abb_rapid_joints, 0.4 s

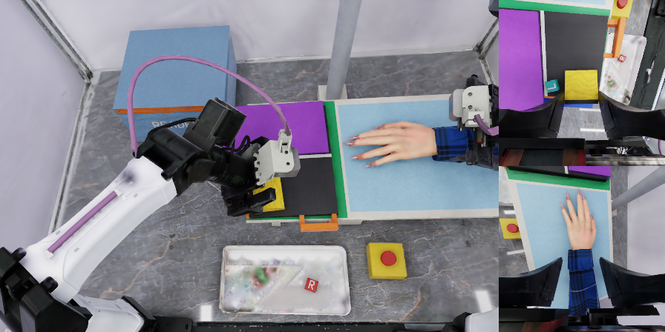R joints -14 98 100 -84 -44 -105, 354 -294 232, 26 65 -71, 95 -5 30, 80. L joints -34 87 78 -52 26 42, 260 67 178, 9 -60 -80, -99 -15 -1, 67. Camera -4 4 835, 43 11 -89, 6 -99 -10
T_ROB_R: MoveAbsJ [-14.0,98.4,99.8,-84.0,-44.1,-104.6], vmax, fine, tool0;
T_ROB_R: g_MoveTo 79.9;
T_ROB_L: MoveAbsJ [-33.6,87.3,77.5,-52.4,26.1,41.7], vmax, fine, tool0;
T_ROB_L: g_MoveTo 66.5;

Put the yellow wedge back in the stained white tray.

T_ROB_R: g_MoveTo 81.2;
T_ROB_L: MoveAbsJ [-34.4,86.3,84.7,-60.7,25.9,41.0], vmax, fine, tool0;
T_ROB_L: g_MoveTo 56.4;
